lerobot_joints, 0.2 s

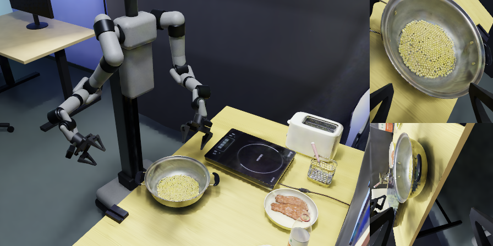R joints 42 13 71 -114 71 82 -30, 252 -429 137, 84 26 -48, -37 -39 -85, 89. L joints 0 4 -25 -103 14 60 -22, 508 -100 152, 29 -73 -62, -62 -64 46, 89. Torso joints 720. Base. Camera 1313 -1029 1107, -56 61 -56, 74 68 0
{"right_j1.pos": 41.5, "right_j2.pos": 13.2, "right_j3.pos": 71.4, "right_j4.pos": -114.4, "right_j5.pos": 70.8, "right_j6.pos": 81.6, "right_j7.pos": -29.8, "right_grip.pos": 99, "left_j1.pos": 0.3, "left_j2.pos": 4.0, "left_j3.pos": -25.4, "left_j4.pos": -103.4, "left_j5.pos": 14.5, "left_j6.pos": 60.2, "left_j7.pos": -22.0, "left_grip.pos": 99, "t1.pos": 720.0, "forward.pos": 0.0, "left.pos": 0.0, "turn_left.pos": 0.0}

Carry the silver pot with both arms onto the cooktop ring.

{"right_j1.pos": 41.5, "right_j2.pos": 13.2, "right_j3.pos": 71.4, "right_j4.pos": -114.4, "right_j5.pos": 70.8, "right_j6.pos": 81.6, "right_j7.pos": -29.8, "right_grip.pos": 99, "left_j1.pos": 0.3, "left_j2.pos": 4.0, "left_j3.pos": -25.4, "left_j4.pos": -103.4, "left_j5.pos": 14.5, "left_j6.pos": 60.2, "left_j7.pos": -22.0, "left_grip.pos": 99, "t1.pos": 720.0, "forward.pos": 9.6, "left.pos": 4.8, "turn_left.pos": -0.2}
